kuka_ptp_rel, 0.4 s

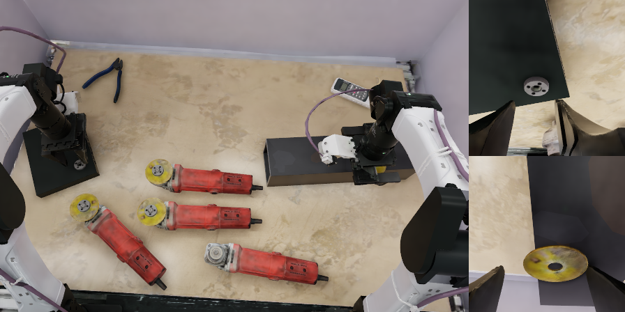R joints 0 111 89 -70 2 -99, 359 -366 95, -4 0 -100, 99 10 -4, 86. L joints 11 121 96 -64 1 0, 366 370 62, 0 0 -100, 18 -98 0, 46. Camera 42 -24 822, 41 -1 -91, 3 -100 2

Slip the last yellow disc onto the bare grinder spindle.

R: PTP_REL {A1 0.78, A2 -13.18, A3 -13.05, A4 14.39, A5 0.78, A6 2.76}
L: GRIP(45.5)
